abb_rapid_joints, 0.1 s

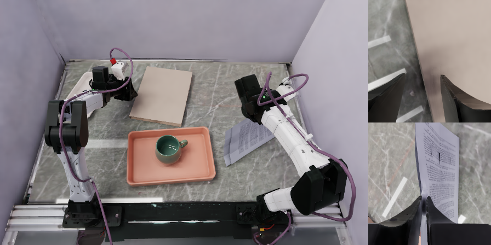R joints 20 79 73 -58 45 71, 314 -293 222, 52 -57 -64, -83 -53 -20, 9. L joints -2 119 76 6 27 2, 520 213 74, 69 -48 -54, -41 -88 25, 53. Camera -190 6 966, 52 -3 -85, -2 -100 2
T_ROB_R: MoveAbsJ [19.5,78.9,72.5,-58.2,45.3,71.4], vmax, fine, tool0;
T_ROB_R: g_MoveTo 8.5;
T_ROB_L: MoveAbsJ [-2.2,118.5,75.6,5.5,27.1,1.9], vmax, fine, tool0;
T_ROB_L: g_MoveTo 53.2;

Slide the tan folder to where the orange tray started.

T_ROB_R: MoveAbsJ [18.6,75.6,77.5,-64.5,44.9,69.4], vmax, fine, tool0;
T_ROB_R: g_MoveTo 0.0;
T_ROB_L: MoveAbsJ [-2.9,119.0,77.2,2.0,27.8,3.2], vmax, fine, tool0;
T_ROB_L: g_MoveTo 54.1;
